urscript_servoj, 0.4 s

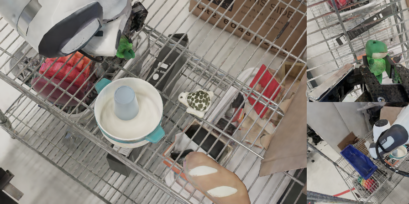R joints 25 51 -14 -98 28 157 98, 692 131 37, 18 5 -98, 95 -28 16, 32. Camera 323 -244 912, 32 26 -91, 62 -78 0
servoj([0.4415, 0.8965, -0.2519, -1.7105, 0.4922, 2.7316, 1.7063])
rq_move(163)

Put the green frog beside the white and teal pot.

servoj([0.4314, 0.8934, -0.2203, -1.7545, 0.5243, 2.7845, 1.6920])
rq_move(254)
